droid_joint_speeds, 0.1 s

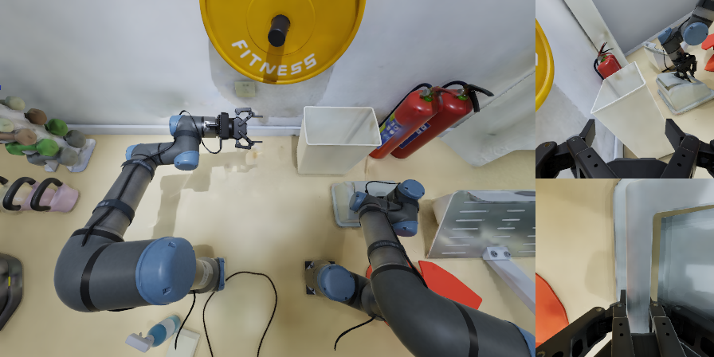R joints -111 -87 -134 -56 87 -113, 264 -562 60, -14 0 -99, 99 4 -14, 22. L joints -84 -95 -110 -62 11 118, 532 -32 381, 12 -97 -20, -86 0 -52, 88. Camera 72 -47 1022, 37 -1 -93, 1 -100 1

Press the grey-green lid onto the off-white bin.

[-0.02, 0.01, -0.01, 0.06, 0.01, -0.02, 1.00, 0.00, 0.00, 0.00, 0.00, 0.00, 0.00, 0.00]
